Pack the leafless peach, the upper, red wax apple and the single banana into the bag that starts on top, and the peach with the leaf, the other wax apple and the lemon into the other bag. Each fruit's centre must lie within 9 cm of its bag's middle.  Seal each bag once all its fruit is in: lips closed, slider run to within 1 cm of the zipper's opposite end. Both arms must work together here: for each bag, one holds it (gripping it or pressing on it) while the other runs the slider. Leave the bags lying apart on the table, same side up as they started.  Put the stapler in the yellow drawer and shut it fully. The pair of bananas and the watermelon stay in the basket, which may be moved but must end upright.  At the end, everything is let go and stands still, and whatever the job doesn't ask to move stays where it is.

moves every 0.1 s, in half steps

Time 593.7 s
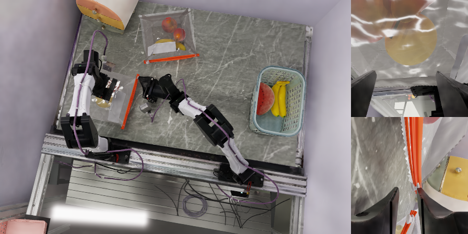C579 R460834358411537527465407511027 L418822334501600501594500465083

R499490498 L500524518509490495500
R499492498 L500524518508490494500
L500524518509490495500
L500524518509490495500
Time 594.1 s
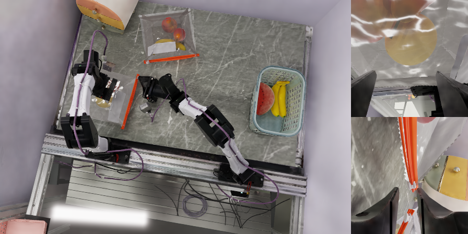C579 R460832358411537527465407511027 L418822334501600501594500465083

L500524518509490495500
L500524518509490495500
L500524518509490495500
R498500501500500500495 L500524518509490495500
R498500501500500500495 L500524518509490495500
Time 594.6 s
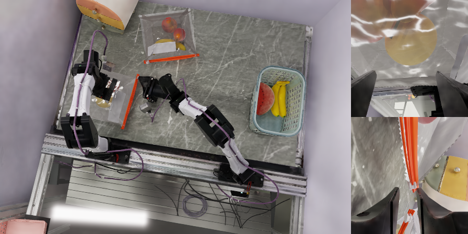C579 R460833358411537526464407511024 L418822334501600501594500465083

R498500501500500500495 L500524518509490495500
R498500501500500500495 L500524518509490495500
R498498501500500500495 L500524518509490495500
R498498501500500500495 L500524518509490495500
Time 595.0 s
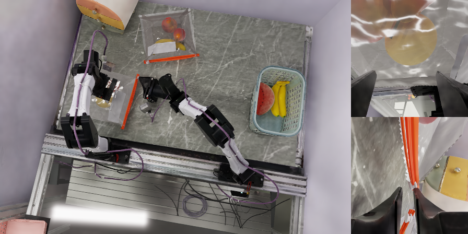C579 R460833358411537526464407511017 L418822334501600501594500465083

R498498501500500500495 L500524518509490495500
R500498503500500500495 L500524518509490495500
R500498503500500500495 L500524518509490495500
R500500503500502500495 L500524518509490495500
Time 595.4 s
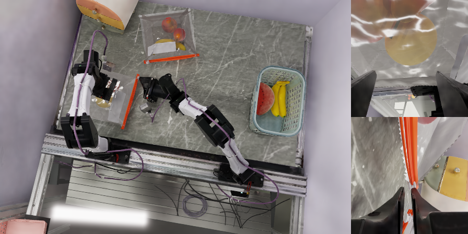C579 R460832358411537526464407511011 L418822334501600501594500465083

R498500501500500500495 L500524518509490495500
R498502501500502500495 L500524518509490495500
R500502503500502500495 L500524518509490495500
R500502503500502500495 L500524518509490495500
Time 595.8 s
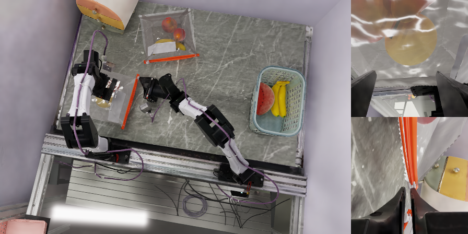C579 R460832358411537526464407511009 L418822334501600501594500465083

R501500504500502500508 L500524518509490495500
L500524518509490495500
L500524518509490495500
L500524518509490495500
L500524518509490495500
L500524518509490495500
L500524518509490495500
L500524518509490495500
L500524518509490495500
L500524518509490495500
L500524518509490495500
L500524518509490495500
L500524518508490494500
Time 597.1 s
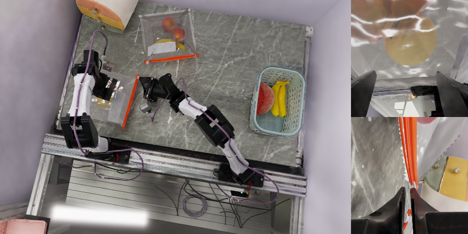C579 R460832358411537526464407511009 L418822334501600501594500465083

R497500487 L500524518509490495500
R491502474 L500524518509490495500
R490502462 L500524518509490495500
R489502452 L500524518509490495500
R487502443 L500524518509490495500
R487504436 L500524518508490494500
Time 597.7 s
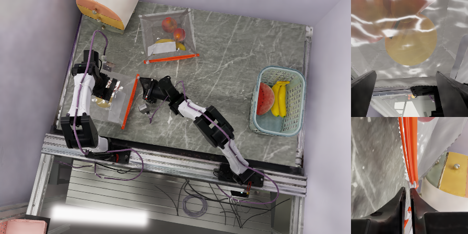C579 R460833357412537531465407511008 L418822334501600501594500465083

R484502433497492500500 L500524518509490495500
R484502443497492500507 L500524518509490495500
R493498457 L500524518509490495500
R497492464 L500524518508490494500
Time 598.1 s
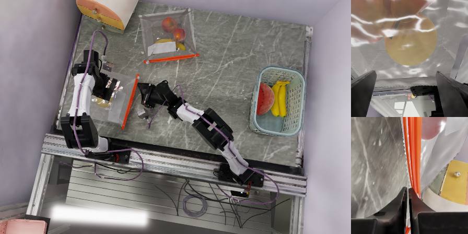C579 R458834352412538528464408512005 L418822334501600501594500465083

R496492460500498503507 L500524518509490495500
R492492455 L500524518509490495500
R492492455 L500524518509490495500
R495492463501496502507 L501524517509490495500
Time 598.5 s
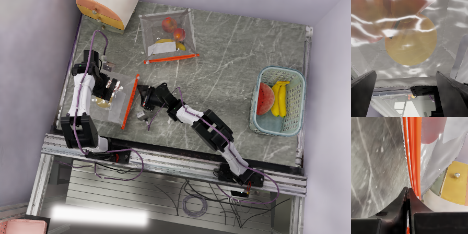C579 R457834349412538528464408513002 L418822334501600501594500465083

R499492470 L500524518509490495500
R500492474 L500524518509490495500
R500494474501496502507 L500524518509490495500
R500494474 L500524518509490495500
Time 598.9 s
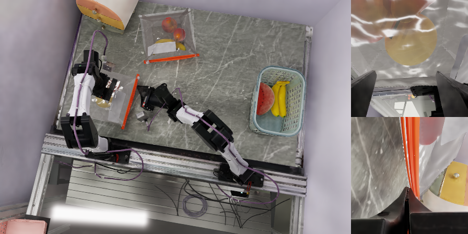C579 R457834348412538528464407512000 L418822334501600501594500465083

R500494474 L500524518509490495500
R498494478 L500524518509490495500
R496494485 L500524518509490495500
R496496493 L500524518509490495500
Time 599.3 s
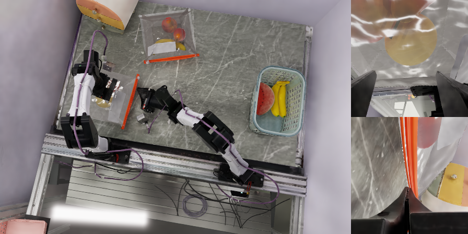C579 R457833346411537527465407511000 L418822334501600501594500465083

L500524518509490495500
L500524518509490495500
L500524518509490495500
L500524518509490495500
R508502509500500500527 L500524518509490495500
R514500520500500500527 L500524518509490495500
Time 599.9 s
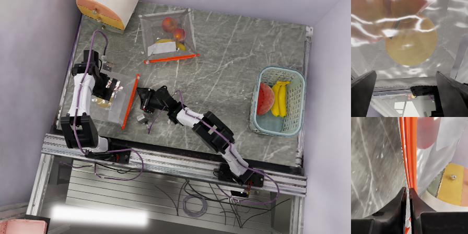C579 R457833346411537527465407511016 L418822334501600501594500465083

R518500534500500500524 L500524518509490495500
R521498548500500500505 L500524518509490495500
R520498556 L500524518509490495500
R515498560 L500524518508490494500
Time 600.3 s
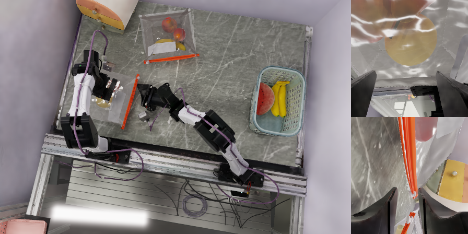C579 R460831350411536528466407512030 L418822334501600501594500465083

R509500552 L500524518509490495500
R504514540499496496500 L500524518509490495500
R505528535498496494500 L500524518509490495500
R503536529496496493500 L500524518509490495500
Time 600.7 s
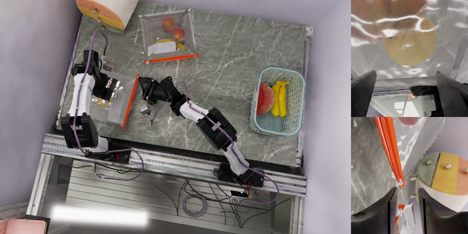C579 R460827355410533529468406510030 L418822334501600501594500465083

R503542529496496493500 L500524518509490495500
R503546529496496493500 L500524518509490495500
R498544530496496493500 L500524518509490495500
R502542527496498493500 L500524518509490495500
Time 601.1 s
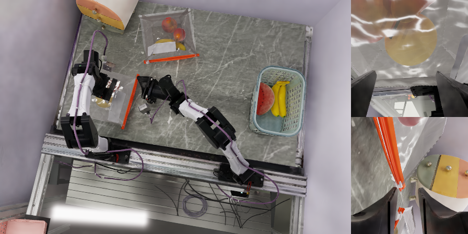C579 R459828357410534528468406510030 L418822334501600501594500465083

R503538523496498493500 L500524518509490495500
R505538516496498493500 L500524518509490495500
R504538515496498493500 L500524518509490495500
R505536516498498494500 L500524518509490495500
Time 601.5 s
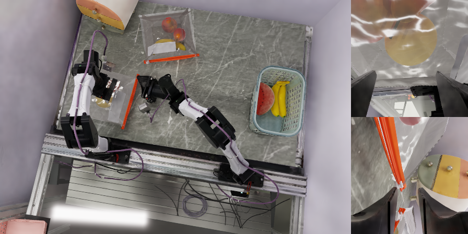C579 R459828357410535527467406510030 L418822334501600501594500465083

R504536517498498494500 L500524518509490495500
R504534515498500494500 L500524518509490495500
R506532511498502494500 L500522518509492495500
R508532506496504493500 L500524518508494494500
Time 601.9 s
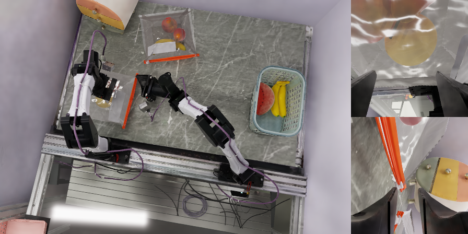C579 R458828358409534525467406508030 L418822334500600501595500468083

R509530505495504494500 L500524518508496494500
R511530504495504494500 L500524518508496494500
R510530502495504494500 L502524519508496494500
R511530501493504495500 L501522520509496495500
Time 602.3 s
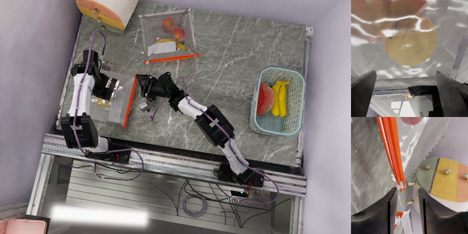C579 R458828359409533525467406507030 L418822334500600501595500468083

R511530501492506494500 L501524520509496495500
R511530501492506494500 L501524520509498495500
R511530501492506494500 L501522520508498494500
R511528501492506494500 L501524520509498495500
R511528501492504494500 L501524520509498495500
R511528501492504494500 L501524517508498494500
R511528501492504494500 L501522520509498495500
R511528501492506494500 L501522520509498495500
R511528501492504494500 L502524519508498494500
R517526499493502495500 L501524520508498494500
R523526497493498495500 L501522520509498495500
R526524497493496495500 L501522520509498495500
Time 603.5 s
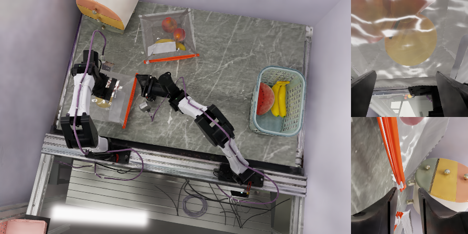C579 R458829359409533524467406507030 L418822334500600501595500469083

R525524495493498495500 L502524519509498495500
R522522495493500495500 L501522520509498495500
R510504490 L501522520509498495500
R496480485504494505500 L500524518509496495500
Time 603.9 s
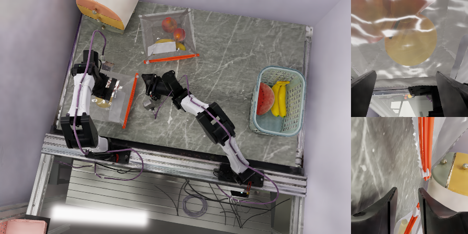C579 R464836361412540526463408514030 L418822334500600501595500469083

R485470484508494506500 L501522520509498495500
R481470487508494506500 L501522520509498495500
R478470489508494506500 L501522520509498495500
R475470492508494506500 L501522520509498495500
R472470492508494506500 L501522520509498495500
R469468494508494506500 L501522520509498495500
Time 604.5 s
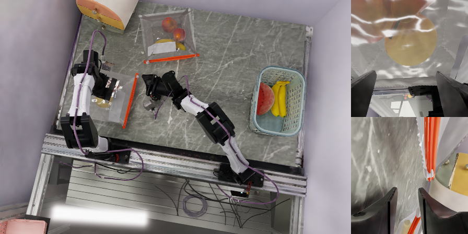C579 R464837361412541525462409515030 L418822334500600501595500469083

R468462495509494508500 L501522520509498495500
R468456495510492510500 L501522520509498495500
R469452494510492510500 L501522520509498495500
R470452491510492510500 L501522520509498495500
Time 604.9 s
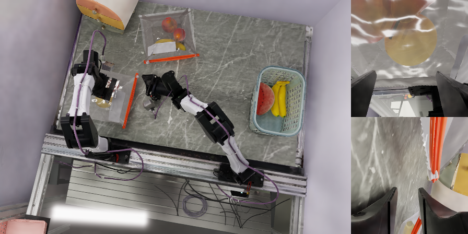C579 R464838361412541525462409515030 L418822334500600501595500469083

R470450491510492510500 L501522520509498495500
R470452491510492510500 L501522520509498495500
R472454494510494510500 L501522520509498495500
R481460495509494508500 L501522520509498495500
R485464497506496508500 L501522520509498495500
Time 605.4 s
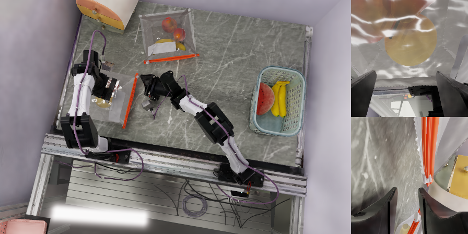C579 R462837361412540525462408514030 L418822334500600501595500469083

R485466497506496508500 L501522520509498495500
R485466497506496508500 L501522520509498495500
R485466497506496508500 L501522520509498495500
R487468497506496508500 L501522520509498495500
R487468497506496508500 L501522520509498495500
R487468497506496508500 L501522520509498495500
R487468497506496508500 L501522520509498495500
R487470497506496508500 L501522520509498495500
R487470497506496508500 L501522520509498495500
R489470499505496506500 L501522520511498494500
R489472499505496506500 L501522520511498494500
R489472499505496506500 L501522520511498494500
R489472499505496506500 L501524520509498495500
R490474498505496506500 L501524520509498495500
R490476498505496503500 L501524520511498494500
R490476498505496503500 L502522522511498494500
